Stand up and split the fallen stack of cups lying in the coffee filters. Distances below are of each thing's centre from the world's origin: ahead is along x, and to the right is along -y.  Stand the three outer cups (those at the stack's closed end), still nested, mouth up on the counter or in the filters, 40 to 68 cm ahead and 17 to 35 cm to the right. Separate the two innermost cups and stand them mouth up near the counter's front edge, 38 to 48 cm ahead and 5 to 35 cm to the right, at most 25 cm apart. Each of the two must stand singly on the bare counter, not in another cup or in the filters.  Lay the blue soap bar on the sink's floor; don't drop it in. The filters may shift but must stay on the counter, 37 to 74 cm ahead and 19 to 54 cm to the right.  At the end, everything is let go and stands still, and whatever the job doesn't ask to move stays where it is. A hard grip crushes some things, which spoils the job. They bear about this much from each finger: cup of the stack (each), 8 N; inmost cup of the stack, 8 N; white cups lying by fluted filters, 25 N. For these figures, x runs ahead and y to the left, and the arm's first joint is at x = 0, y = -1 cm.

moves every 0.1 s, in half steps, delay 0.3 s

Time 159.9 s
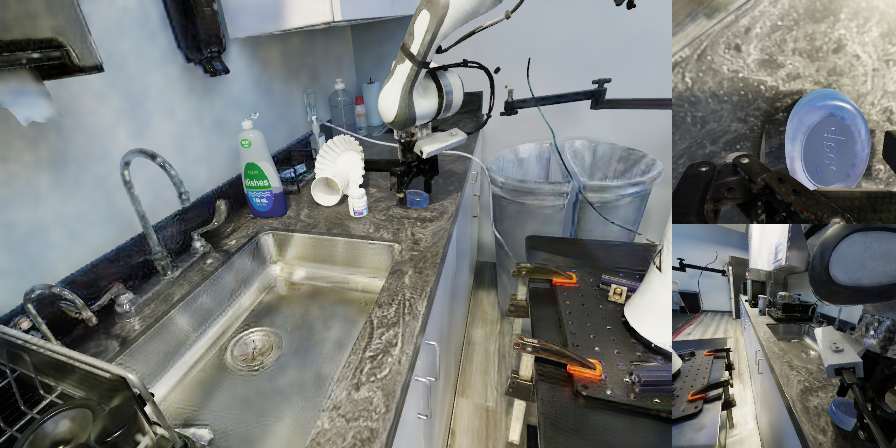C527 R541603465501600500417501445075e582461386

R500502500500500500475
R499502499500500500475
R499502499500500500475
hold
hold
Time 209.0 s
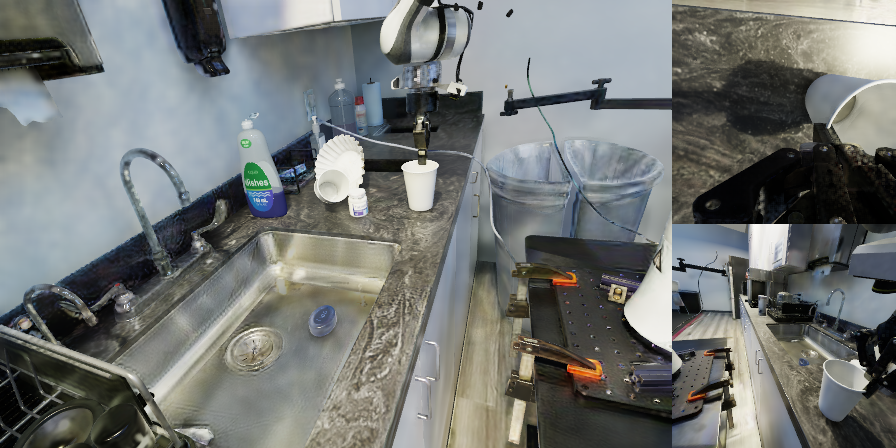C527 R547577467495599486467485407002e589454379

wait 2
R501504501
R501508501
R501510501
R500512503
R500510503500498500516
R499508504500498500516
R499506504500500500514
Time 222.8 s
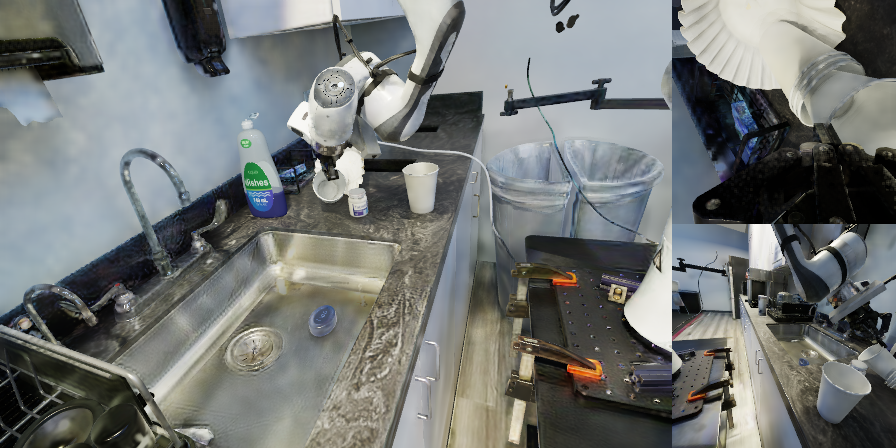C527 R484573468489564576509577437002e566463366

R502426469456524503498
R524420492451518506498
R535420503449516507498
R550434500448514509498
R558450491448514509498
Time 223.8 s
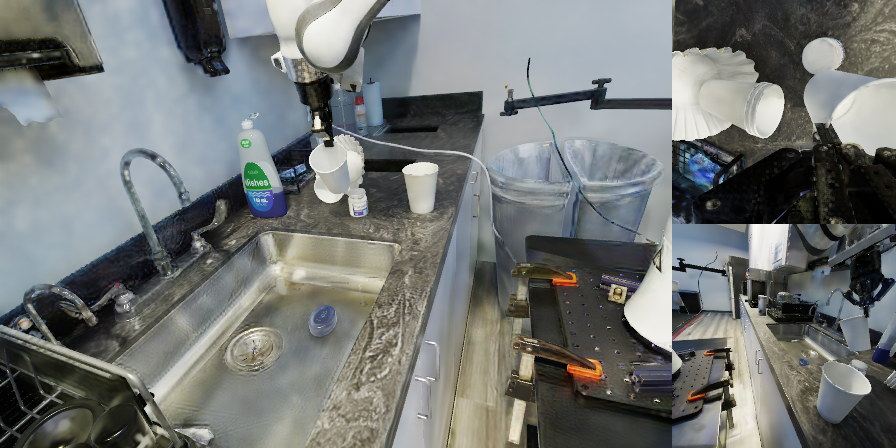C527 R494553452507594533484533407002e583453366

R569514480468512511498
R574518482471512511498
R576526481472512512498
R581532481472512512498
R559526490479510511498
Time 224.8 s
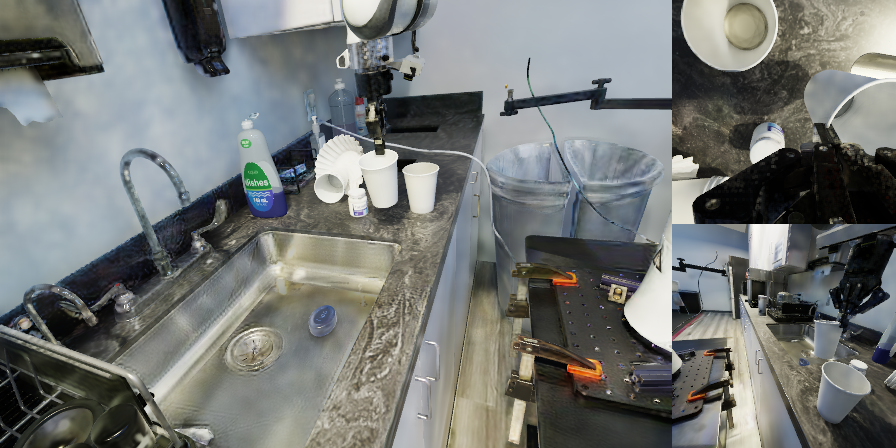C527 R520560443502600498474498404002e597448367

R543540507495510511498
R541540509495512511498
R539538512496512510498
R529528516499510510498
R516526521502508510498
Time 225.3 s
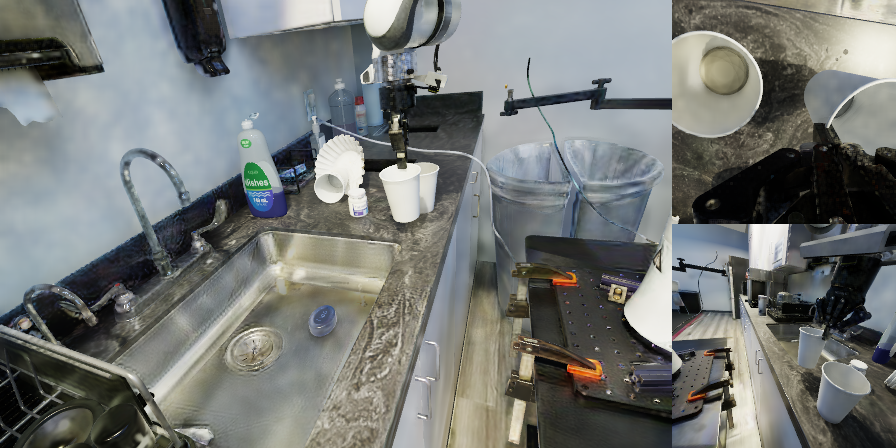C527 R532570438500599487471488405002e600447367

R505524524503508508498
R501522525504508507498
R498524528504508507498
R498526531504508507498
R497528533504508507498
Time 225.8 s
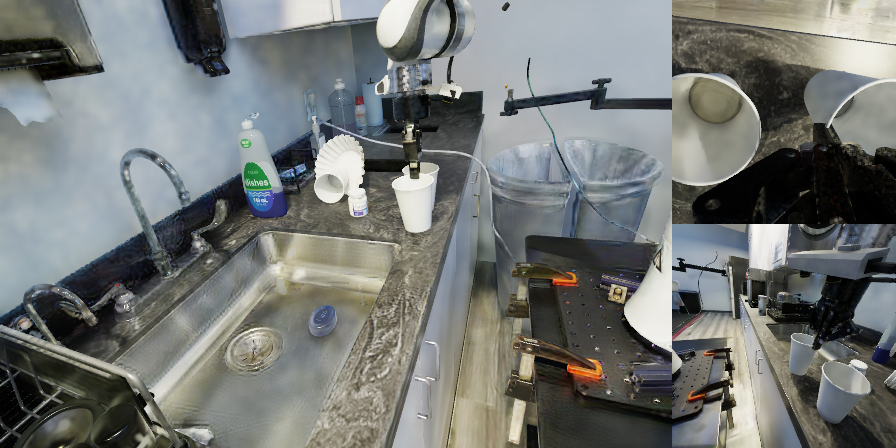C527 R537574436499599484470484406002e601447367

R498530534506508505498
R498526537506508505498
R497520538507508504498
R497514538506508505498
R495512537506508505498
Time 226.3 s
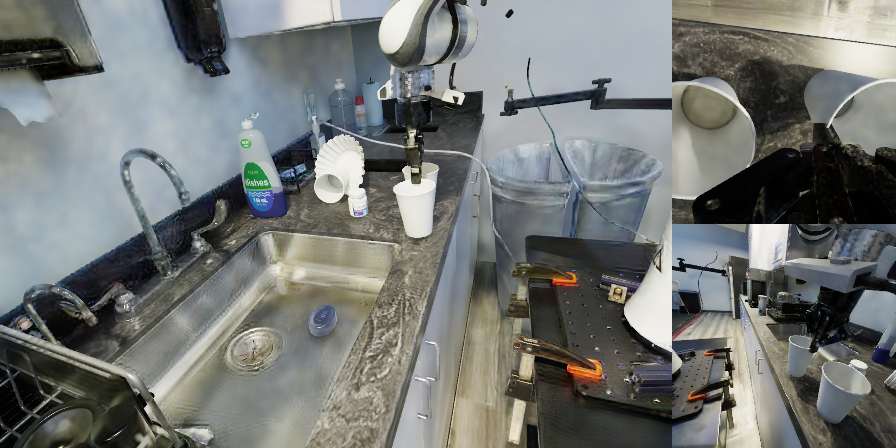C527 R537577435498599483470483406002e601447367

R495510537506508505498
R495510537507508504498
R498510531506506503498
R498508523
R496504513
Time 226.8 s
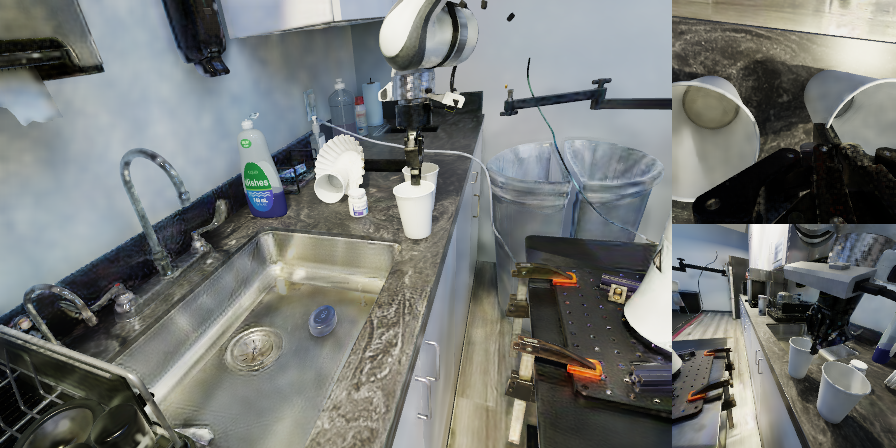C527 R537578437496599485468484406002e600447368

R496502507
R496500504
R496500502
hold
hold
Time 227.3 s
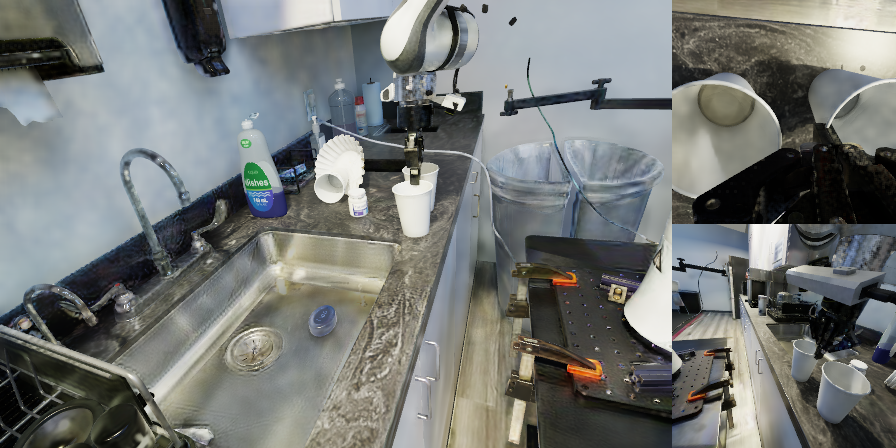C527 R537579440495599486467485407002e599448369

hold
hold
R500500497500500500516
R500500497499500499516
R500500497500500500513
hold
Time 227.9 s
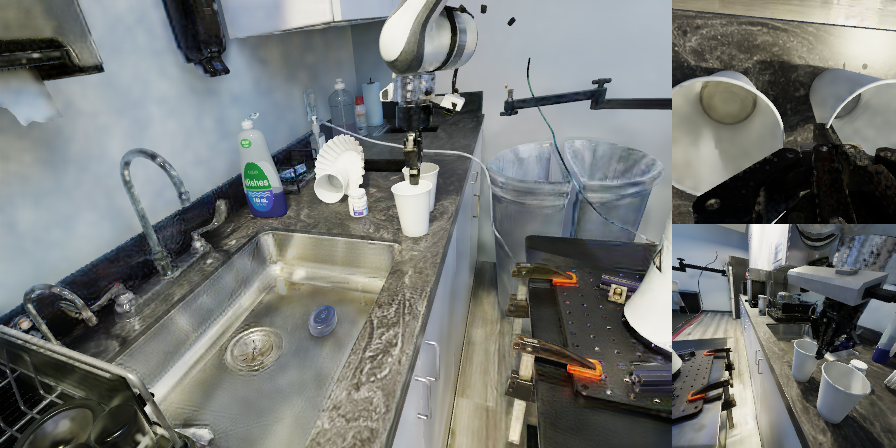C527 R537579440495599486467485407005e599448369

R499498499
R499496499
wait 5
R503468503
R504436507
R485422519510500495500
R470416529520500491500
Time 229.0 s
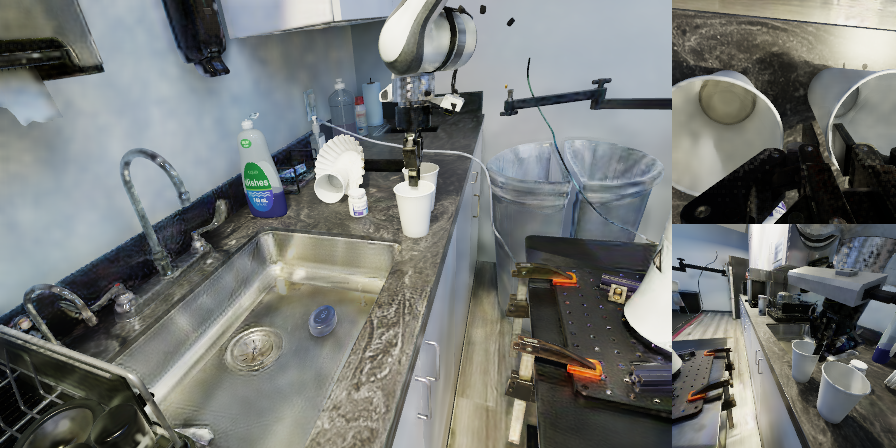C527 R536579440495599486467486407019e599448368

R450440535532500486500
R433468533539500482500
R447492524531500485500
R440506531535500486500
R438512546539500485500
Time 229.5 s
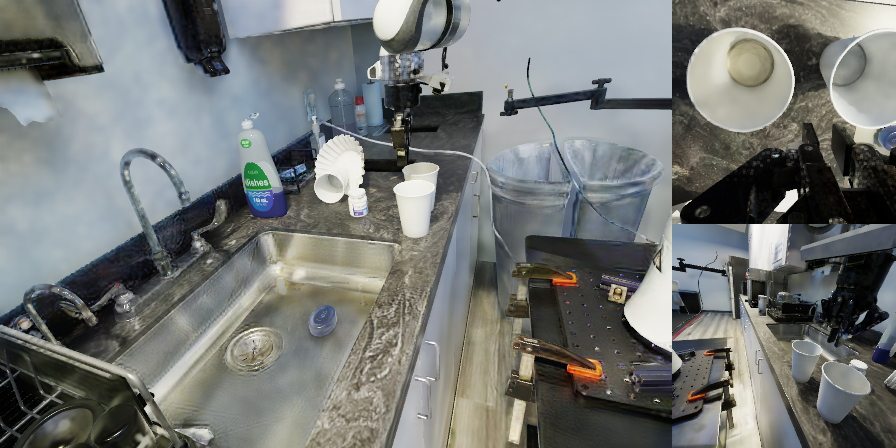C527 R529566446498600500468500405019e601447366

R450512544532500486500
R439512544535500486500
R431512550539500488500
R445510544532502489500
R438512546536500488500
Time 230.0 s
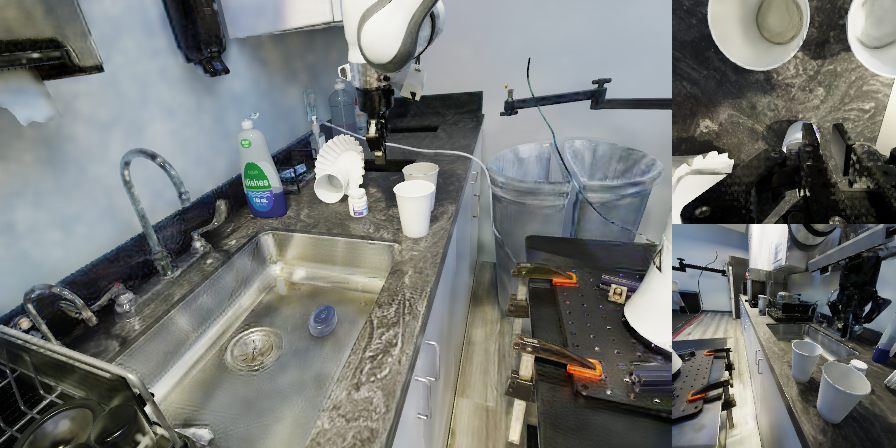C527 R518566450504598521470521407019e595449366

R431510553541500486500
R445508547534500488500
R436510550536500488500
R432508557541502486500
R448506552536502488500
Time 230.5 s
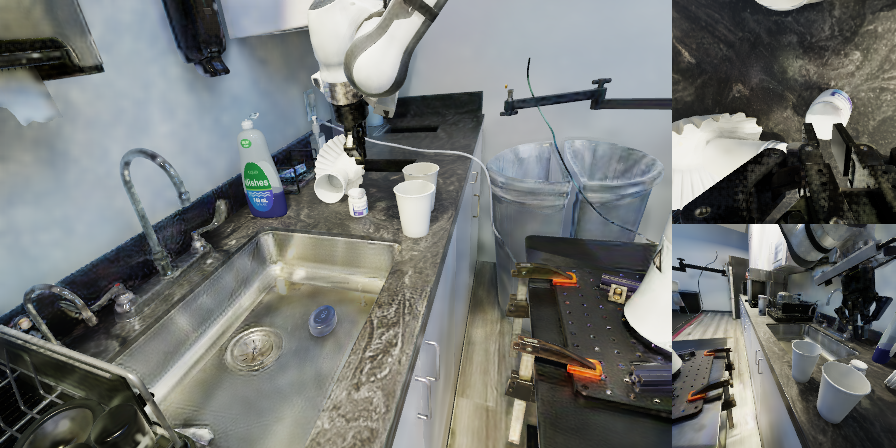C527 R506566456510590542474543414019e585452367

R439506553538502486500
R435504557543502483500
R449500551536504485500
R446504554542502485500
R444508557546502483500
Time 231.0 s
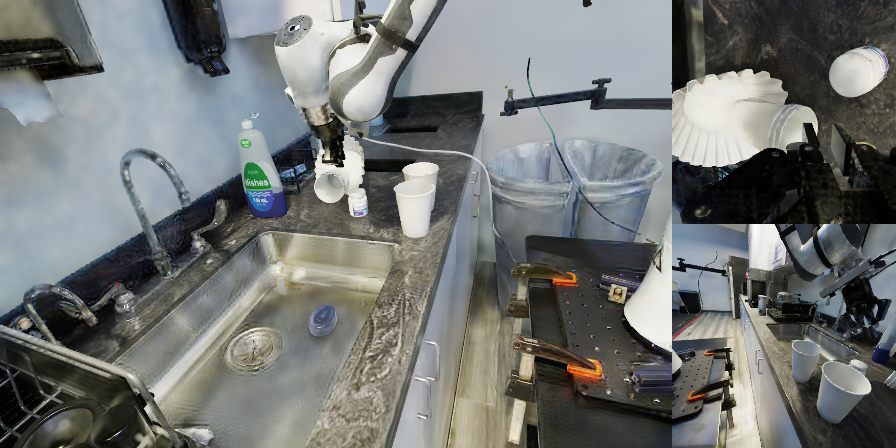C527 R494567462513579560478561424019e574458367

R452518562553502481500
R459530561557502480500
R475538556555502483500
R487538548550500484500
R494530544542500487500
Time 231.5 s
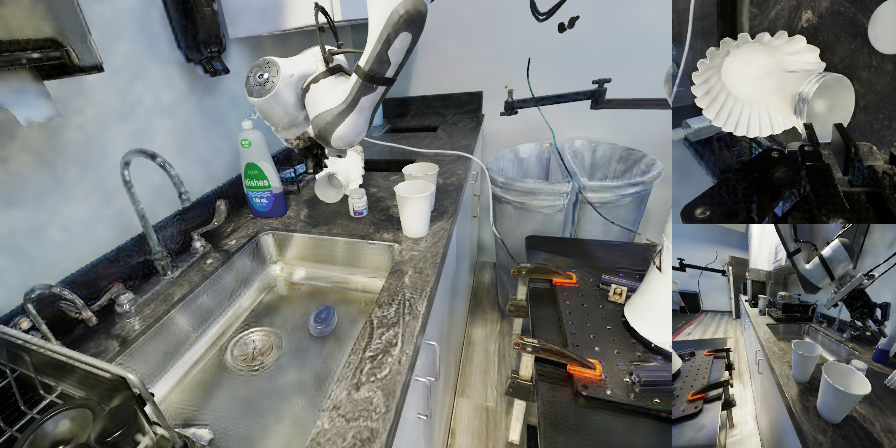C527 R485569469518561577484579441019e561468365

R498516537535500489500
R500508533529500492500
R501504528527500492500
R502504527525500494500
R504506525525500494500
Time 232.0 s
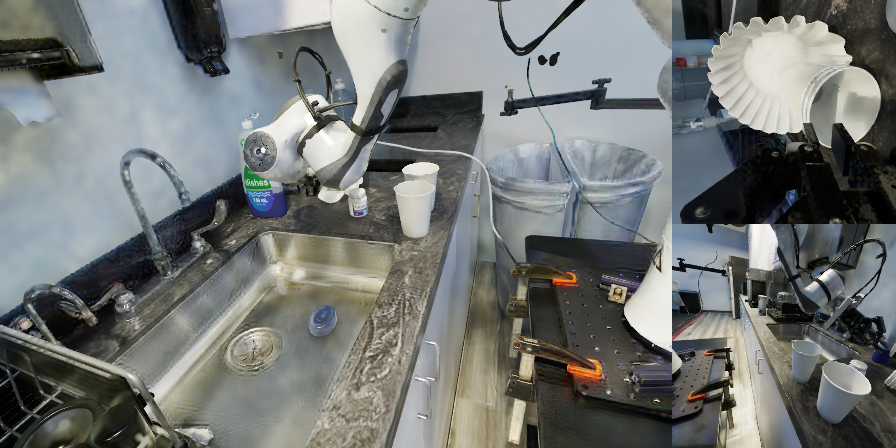C527 R483577473521542588490591459019e550479362

R503508523524500492500
R503506520522500494500
R502500518518500495500
R502496516514500497500
R500492514511500497500
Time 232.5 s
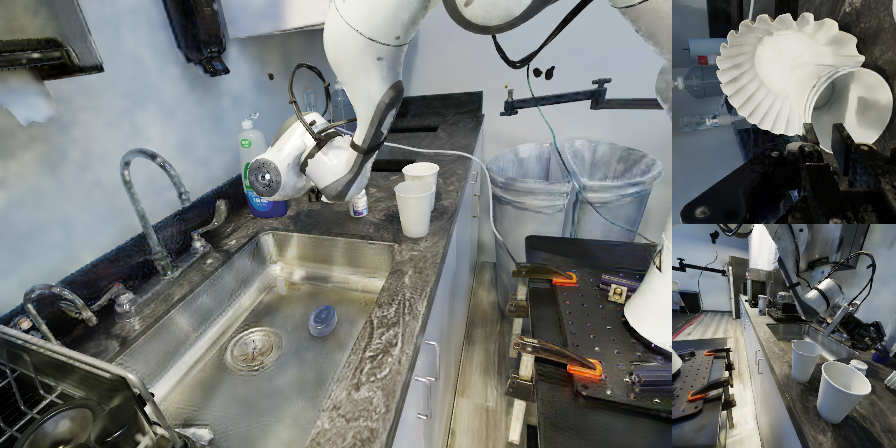C527 R483579476522533592492594468019e547484361

R502490513508500497500
R502490513508500497500
R503490511508500497500
R505494510507500498500
R503498506
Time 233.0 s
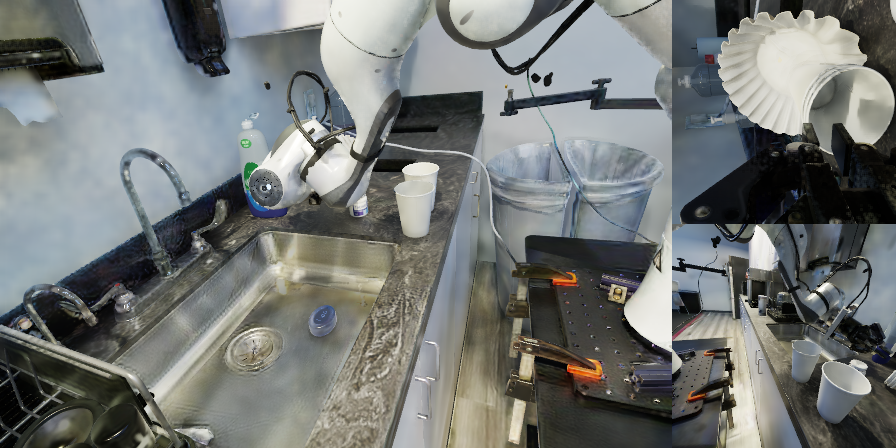C527 R483579476522530593493595470019e545487360

hold
hold
hold
hold
hold
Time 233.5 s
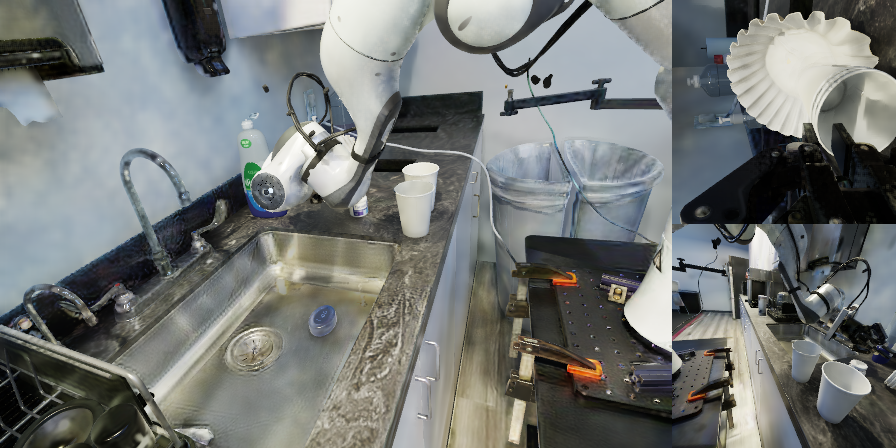C527 R484579478522527594494596473019e545488360

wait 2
R503506508508500497508
R503510517518500495508
R507516534531500493506
R504522542537500490500
R500522538532500492500
R497518538524498495500
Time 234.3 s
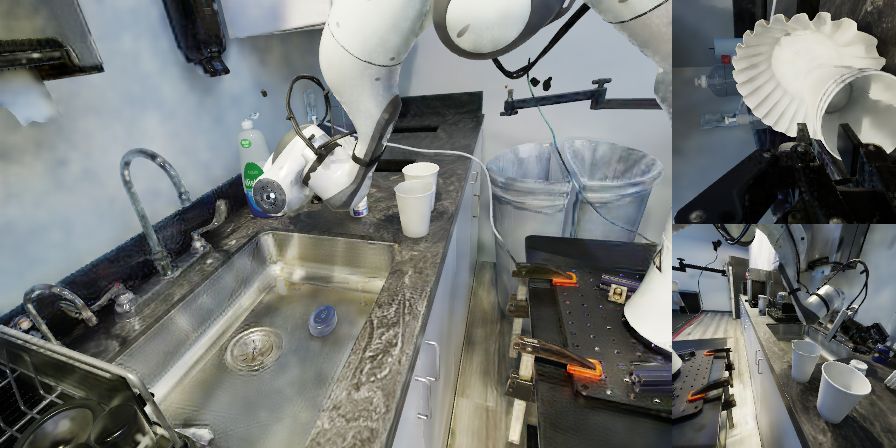C527 R485579479523521595495598480027e543491360

R495510534517498497500
R497502533511498497500
R499500530507500498500
R499502527506500500500
R502504527506500500500
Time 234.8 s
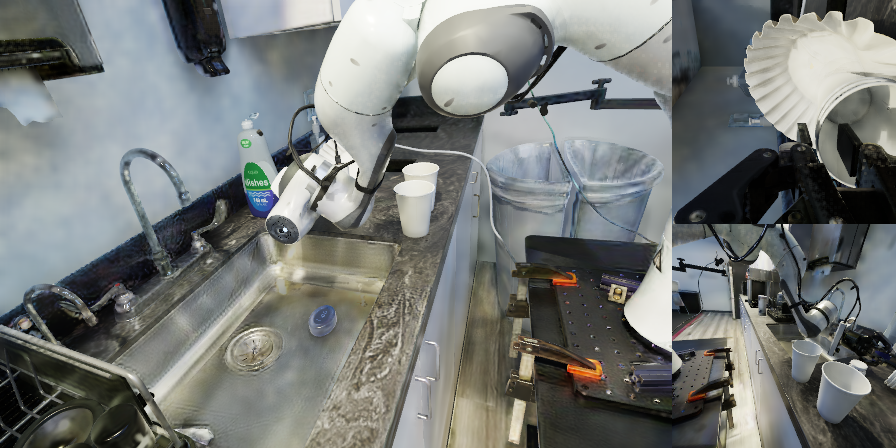C527 R486582486523505597499600495027e539501360

R505508527
R505510527504500498500
R505510521
R503508517
R502508513
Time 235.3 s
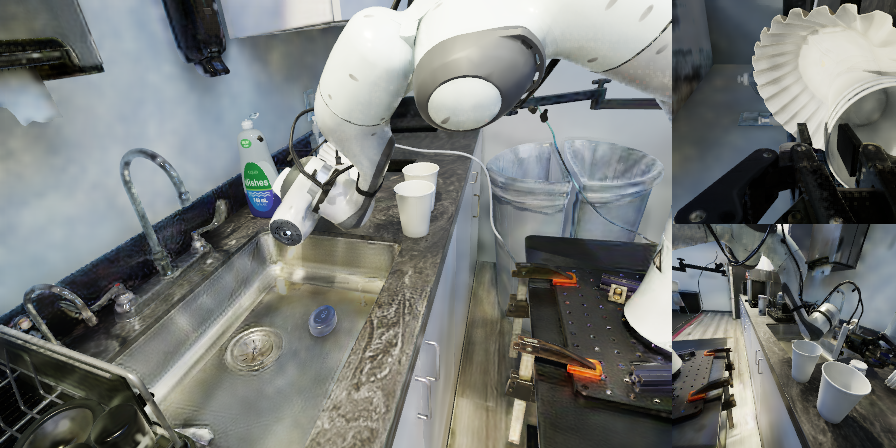C527 R486581489522500598500600500027e538504360

R500506508
R502506507
R502506507
R503506506
R501506501
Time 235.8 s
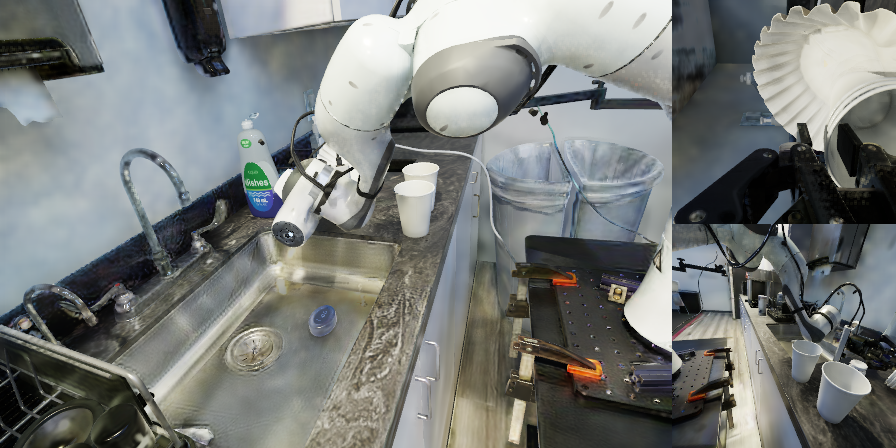C527 R486581490522499598500600501027e538506361

R499506499
R498506496
R498504496
hold
hold
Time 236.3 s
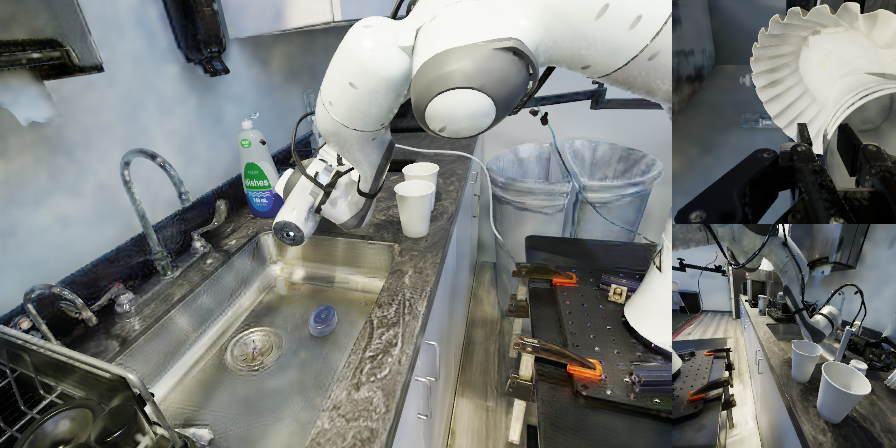C527 R486582491522499597500600501027e538506362

hold
hold
R501498501500502500482
R501498501500502500482
R500498500500502500485
hold
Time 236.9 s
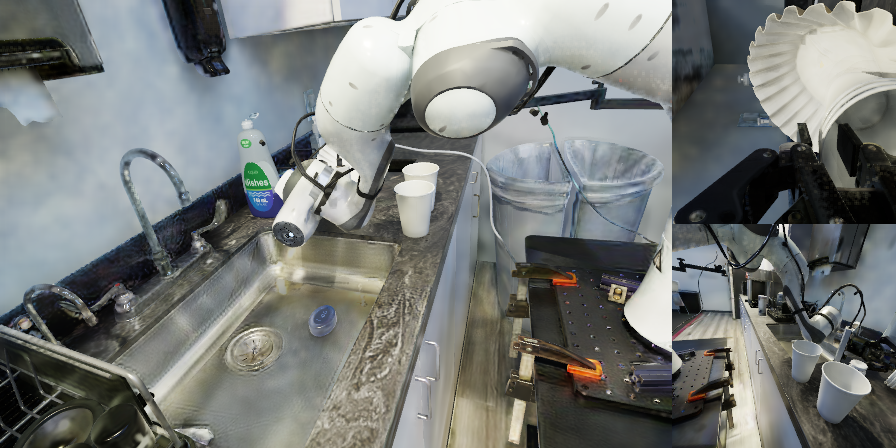C527 R486582491522500598500600500024e538506362

hold
hold
hold
hold
hold
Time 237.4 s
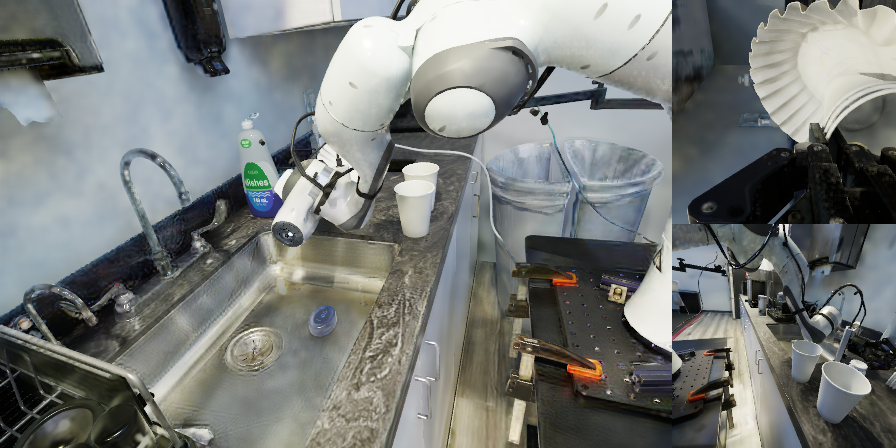C527 R486582491522500597500600501009e538506362

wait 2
R503478500
R503454500
R496442475496500502500
R493436449493502502500
R491448420490504502500
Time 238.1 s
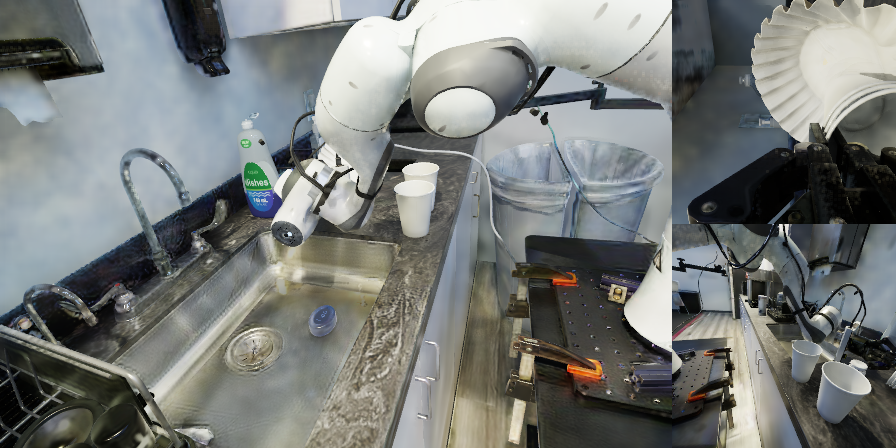C527 R486581491523499597500600501009e539505362

R493468397487504502500
R497484395487504502500
R500492395487504502500
R503494398486506503500
R506494409487506502500
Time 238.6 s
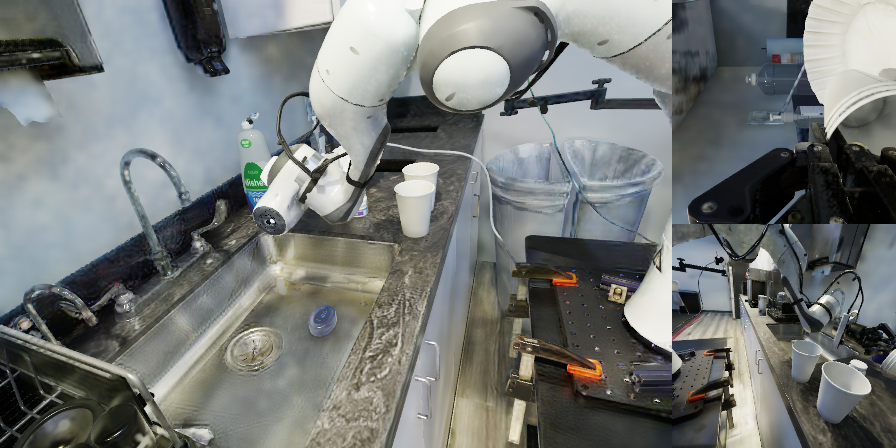C527 R481572481525504597498600497009e540498358

R503492409487506502500
R501490405487504502500
R503490412487504502500
R502492408483504503500
R501496405480506506500
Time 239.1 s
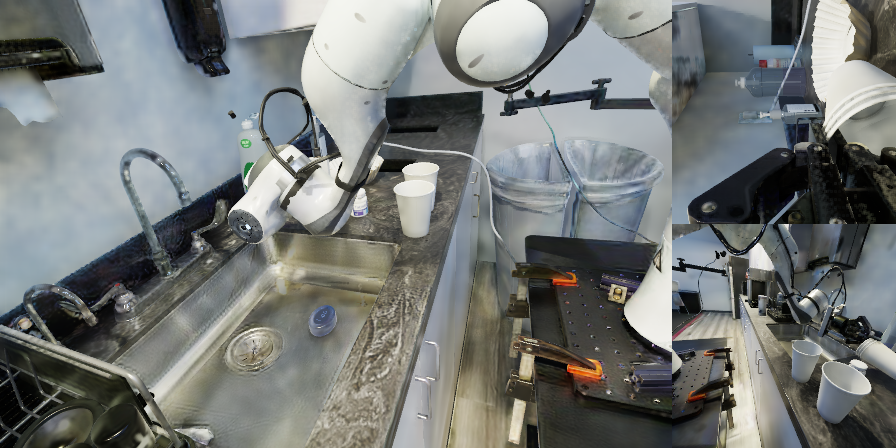C527 R478572464528511595497599490009e542492351

R505496414480506506500
R505504414472506509500
R507512413462506511500
R512514432454504514500
R516510451448504517500
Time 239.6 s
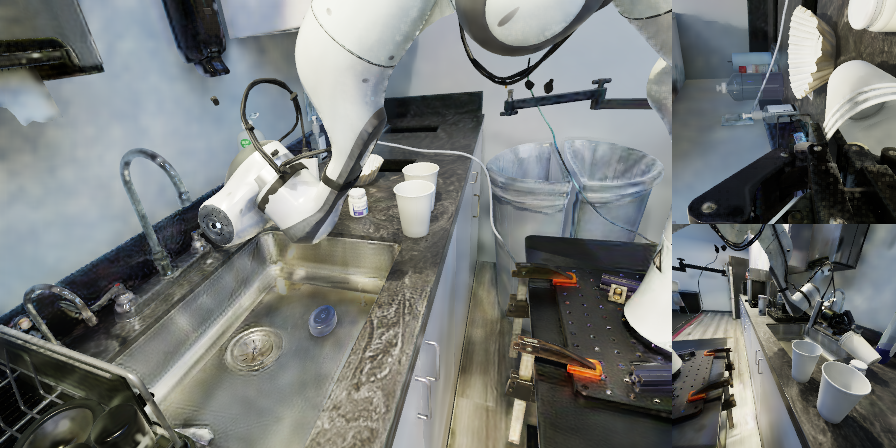C527 R475572448530523593492597479009e545486348

R522504491445500520500
R527500520444500521500
R532498539444498521500
R534498540444498521500
R532502536445498523500
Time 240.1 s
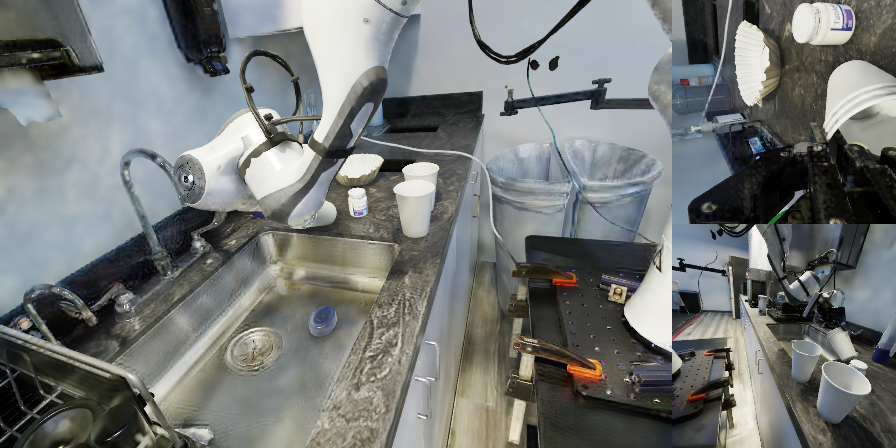C527 R474574440530551581483586452009e551477352

R529504530445496523500
R528508526448496523500
R526510528448496523500
R526514528448498523500
R524516530450498521500
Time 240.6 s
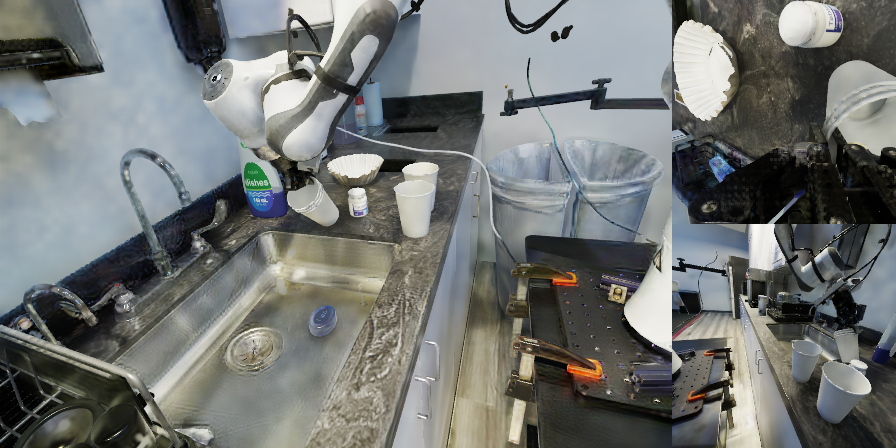C527 R478572451523578558474562426009e560468365

R521520533450498521500
R517520535453498521500
R506518525468500517500
R505522524471500514500
R502526518473502511500
